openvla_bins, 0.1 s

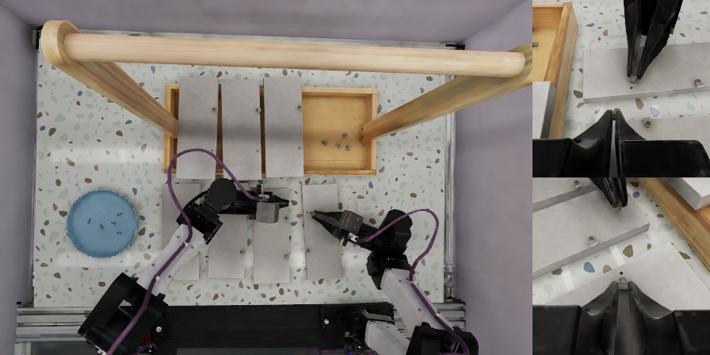R 134 100 870, -90 -38 22, 40 -91 8, 9. L 46 64 834, 97 5 24, -4 100 -3, 5. Camera 900, 5 -1 -100

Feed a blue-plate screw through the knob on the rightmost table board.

128 128 128 128 128 128 12 128 128 128 128 128 128 0
